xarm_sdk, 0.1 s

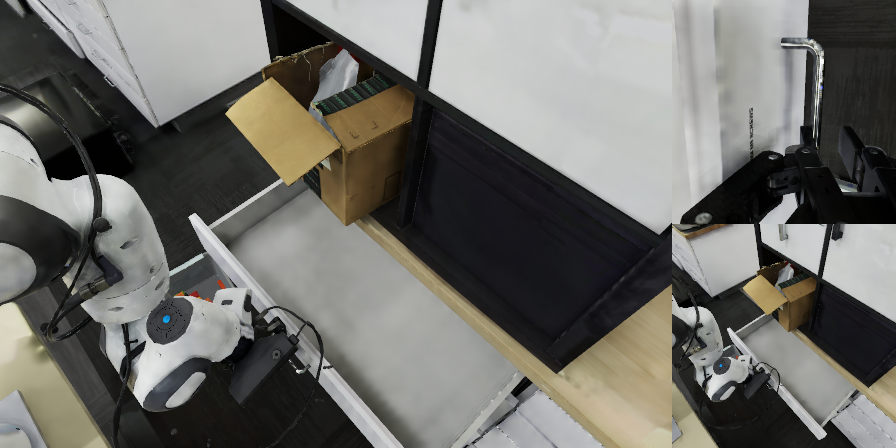R 468 -121 -117, 35 -9 -93, -93 3 -36, 25. Camera 357 -456 815, 37 43 -82, 73 -68 -3
arm.set_servo_cartesian([468.5, -121.3, -117.2, -159.1, -4.1, -93.2])
arm.set_gripper_position(241)

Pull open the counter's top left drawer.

arm.set_servo_cartesian([446.5, -118.4, -75.1, -160.5, -4.1, -93.2])
arm.set_gripper_position(277)
